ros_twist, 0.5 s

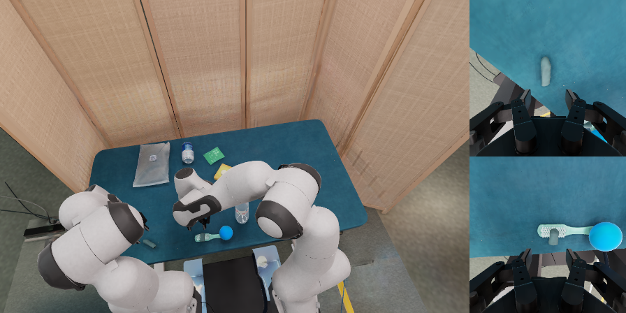R 283 137 115, -27 -1 -96, -1 -100 1, 52. L 280 386 99, -22 -34 -91, 84 -55 0, 53. Camera -155 -14 1262, 57 -4 -82, -10 -99 -2

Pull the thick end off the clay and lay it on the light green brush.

right_twist: {linear: {x: 0.001, y: 0.000, z: 0.004}, angular: {x: 0.00, y: 0.00, z: 0.00}}
right_gripper: {position: 0.052}
left_twist: {linear: {x: 0.001, y: 0.000, z: 0.005}, angular: {x: 0.00, y: 0.00, z: 0.00}}
left_gripper: {position: 0.053}
